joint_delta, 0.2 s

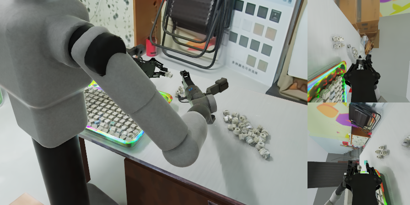R joints 25 31 -44 -71 110 24 14, 548 -58 144, 63 76 -15, 5 -24 -97, 34. L joints -39 39 68 -74 -132 18 -13, 536 30 145, 54 -81 -23, 4 -25 97, 15. Camera -366 -699 777, 62 55 -56, 66 -75 0

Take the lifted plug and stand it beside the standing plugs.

R490494506511518507520501 L517474475539517523462492
